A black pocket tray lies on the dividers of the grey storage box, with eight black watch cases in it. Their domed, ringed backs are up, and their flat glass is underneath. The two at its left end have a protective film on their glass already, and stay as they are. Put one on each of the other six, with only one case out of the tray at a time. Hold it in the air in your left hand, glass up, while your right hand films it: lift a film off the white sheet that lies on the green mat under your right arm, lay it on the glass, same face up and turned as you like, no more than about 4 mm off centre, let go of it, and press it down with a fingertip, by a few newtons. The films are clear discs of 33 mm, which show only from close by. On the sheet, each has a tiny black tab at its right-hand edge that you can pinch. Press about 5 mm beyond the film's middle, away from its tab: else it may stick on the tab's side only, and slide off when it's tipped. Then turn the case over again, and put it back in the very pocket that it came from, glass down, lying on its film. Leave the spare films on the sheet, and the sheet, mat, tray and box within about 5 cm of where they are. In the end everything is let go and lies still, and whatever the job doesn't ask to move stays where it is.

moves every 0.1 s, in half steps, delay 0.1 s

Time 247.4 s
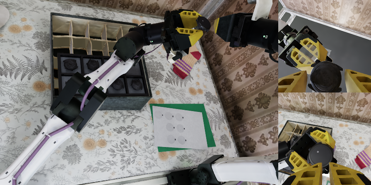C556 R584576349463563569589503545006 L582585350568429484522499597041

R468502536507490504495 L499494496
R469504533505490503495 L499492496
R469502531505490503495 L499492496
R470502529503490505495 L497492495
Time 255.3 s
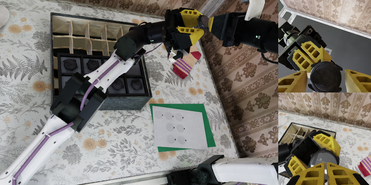C556 R581578350458560569587504550000 L581583350568428483522498597041

R498520498495496497500 L502506502
R498524498493496496500 L502506502
R498526498493496496500 L502506502
R498530498493496495500 L502506502
R498532498491496494500 L502506502
R498534498491496494500 L502506502
R498536498491496494500
R498538498489496494500
R498538498489496494500
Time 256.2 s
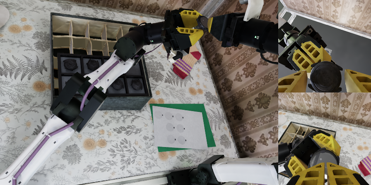C556 R581578350459560568587504549000 L581584350568428483522498597041

R497538495489496494500
R497540495489496494500
R497542495487496493500
R500500500500500500500 L500496500
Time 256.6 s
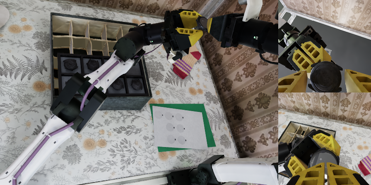C556 R582579351459560568587504549000 L581585350568428483522499597041

L498494498
L500494498
L498494500
L498494500
R500488498 L500494500
R500476498 L500494500
R505462495 L501494506495500503490
